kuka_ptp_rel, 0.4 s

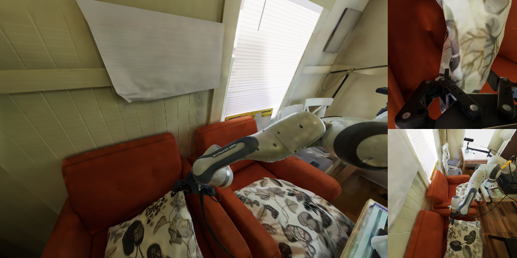R joints 27 68 17 -76 45 164 -2, 606 534 -87, 12 61 -79, 13 77 62, 68. Camera 256 663 548, 73 -45 -52, -50 -86 3

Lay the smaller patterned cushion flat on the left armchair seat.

PTP_REL {A1 -2.94, A2 3.07, A3 4.34, A4 1.56, A5 1.43, A6 1.42, A7 -5.12}
GRIP(88.0)
